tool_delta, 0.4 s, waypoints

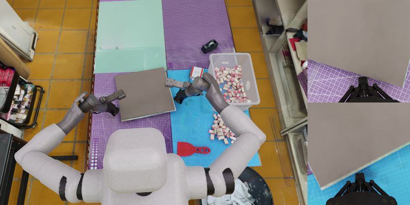R 105 1197 528, -43 89 11, 23 -1 97, 0. L -222 1200 465, 38 89 24, 51 1 -86, 0. Camera 1233, -1 92 39, 100 2 0

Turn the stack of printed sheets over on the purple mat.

R574457416496528499500 L549514403495528506500
